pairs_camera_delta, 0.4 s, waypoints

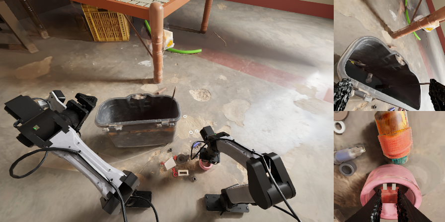R 221 279 820, 0 63 78, 98 17 -13, 19. L -294 -11 547, 12 -37 92, 64 -68 -36, 94. Camera 850, 1 -62 -78

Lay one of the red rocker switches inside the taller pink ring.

R: position x=+0 y=+0 z=+0 grip=+15 | L: position x=+0 y=+0 z=+0 rotation rx=+0.1 ry=+0.1 rz=+0.0
